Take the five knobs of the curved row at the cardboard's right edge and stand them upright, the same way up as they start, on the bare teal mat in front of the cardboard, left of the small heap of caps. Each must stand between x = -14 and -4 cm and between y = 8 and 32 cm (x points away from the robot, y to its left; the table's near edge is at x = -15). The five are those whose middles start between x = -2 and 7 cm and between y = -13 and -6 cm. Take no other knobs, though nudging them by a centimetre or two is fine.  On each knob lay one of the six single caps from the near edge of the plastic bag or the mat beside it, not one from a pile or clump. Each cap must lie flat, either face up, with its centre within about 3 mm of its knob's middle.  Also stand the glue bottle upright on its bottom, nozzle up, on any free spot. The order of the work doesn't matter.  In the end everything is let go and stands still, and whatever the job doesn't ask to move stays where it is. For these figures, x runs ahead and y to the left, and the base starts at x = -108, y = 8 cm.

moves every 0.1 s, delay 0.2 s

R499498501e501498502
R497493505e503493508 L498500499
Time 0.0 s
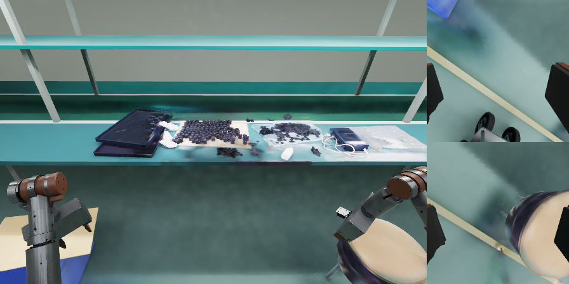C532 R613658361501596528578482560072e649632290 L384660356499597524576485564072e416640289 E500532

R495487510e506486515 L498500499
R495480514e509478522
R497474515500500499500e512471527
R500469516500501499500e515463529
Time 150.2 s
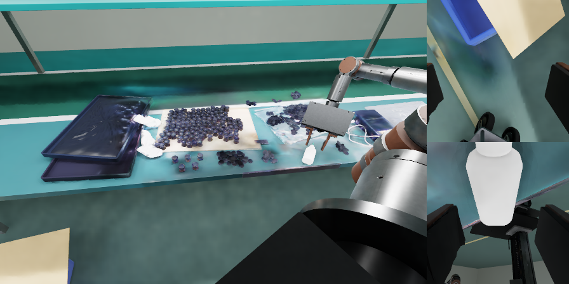C544 R592633387475587457586500449047e652555356 L333658265485597519524485596072e397638230 E465543

R498505500499500500506
R496511500500500500506
R497513499
R499512499
R500513499
R501514500
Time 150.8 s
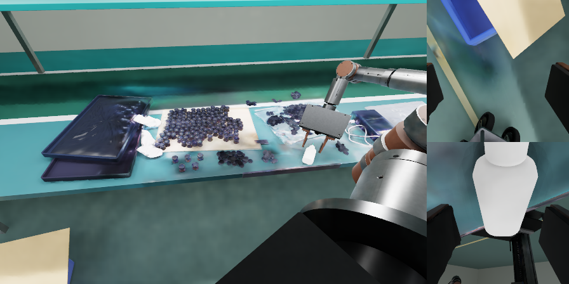C544 R590638387474587458586500449052e651554357 L333658265485597519524485596072e397638230 E465543

R501512499
R500508499
R500504500
R501502500499499500475
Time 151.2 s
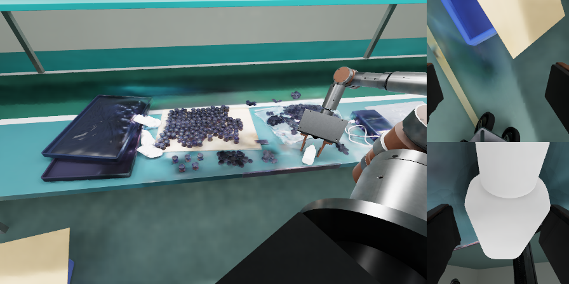C544 R590642387474587457586500449052e650553359 L333658265485597519524485596072e397638230 E465543

R501501499499499500475
R500500500500500500490
R500500500500500500491
R500500500500500500491
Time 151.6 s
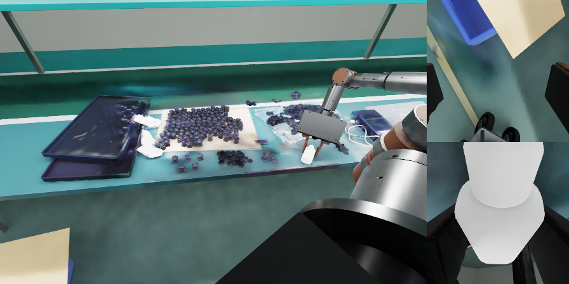C544 R590643387475586457586500450037e650553359 L333658265485597519524485596072e397638230 E465543

R500494500
R500488500
R499487500
R499487500
R500486501
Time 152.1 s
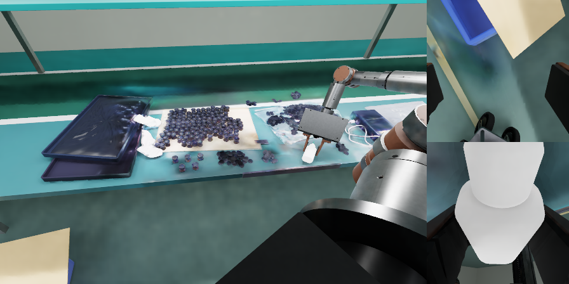C544 R590639386475586456586499449037e651554358 L333658265485597519524485596072e397638230 E465543

R500487501
R501493502502492500490
R503499503503484499490
R503500503503482498490
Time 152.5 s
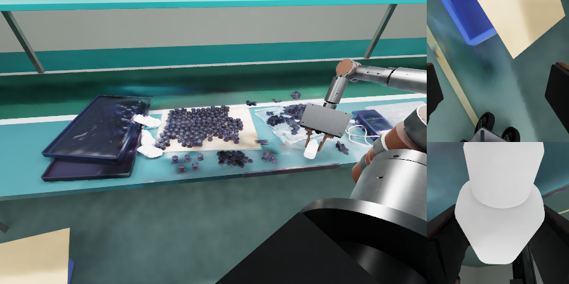C544 R591635386477587456589500454037e651554358 L333658266485597519524485596072e397638230 E465543

R503500503504481499490
R503500503504481499490
R503499503504482499490
R502499503505482500490
